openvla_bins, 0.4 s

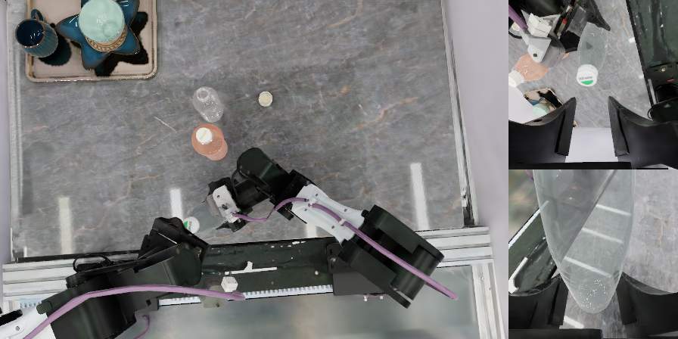R -94 101 855, -84 48 26, -48 -87 7, 61. L -143 120 670, 31 -14 94, -35 91 24, 45. Camera 931, -1 -6 -100

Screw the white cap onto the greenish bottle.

131 127 128 117 113 128 62 122 132 121 138 143 128 137
